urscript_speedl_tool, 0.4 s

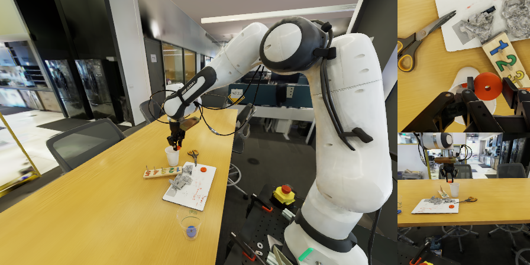R -119 413 678, -1 100 2, -47 1 -88, 37. Camera 565, 0 43 90, 100 0 0

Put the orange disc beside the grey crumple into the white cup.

speedl(in_tool([-0.056, -0.021, 0.001, 0.00, 0.01, 0.06]), a=5)
rq_move(255)
